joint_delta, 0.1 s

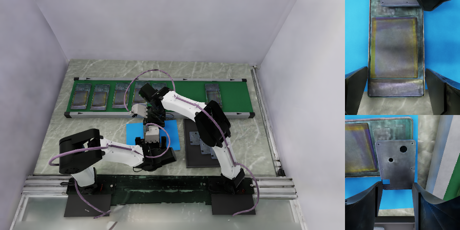R joints 48 125 100 -54 -9 -43, 296 21 40, 1 25 -97, 100 2 1, 44. L joints -76 98 45 -22 -54 -70, 183 50 23, 81 5 -58, 5 -100 -1, 80. Camera -181 -15 962, 49 -3 -87, -1 -100 3

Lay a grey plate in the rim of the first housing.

R503499507482482482493 L500500500500500500482
